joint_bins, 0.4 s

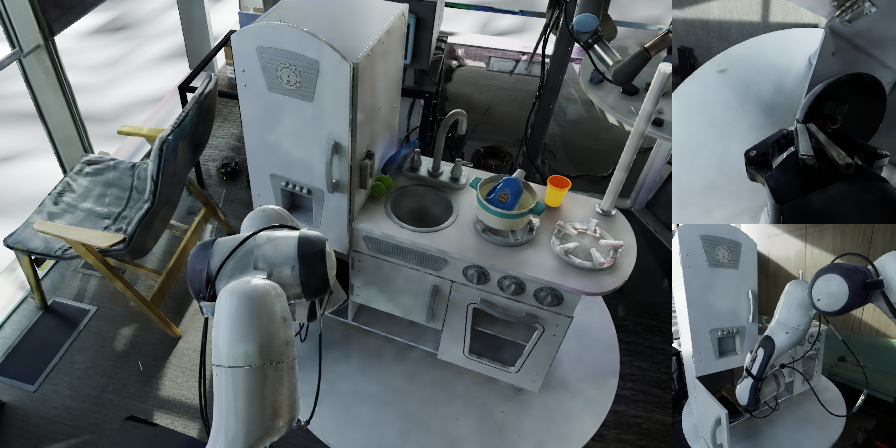R joints 28 49 -9 -111 16 177 84, 634 188 -327, 28 6 -96, 94 21 28, 3. Camera -215 -183 853, 68 26 -69, 36 -93 0

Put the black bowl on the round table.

143 112 123 107 130 126 136 0
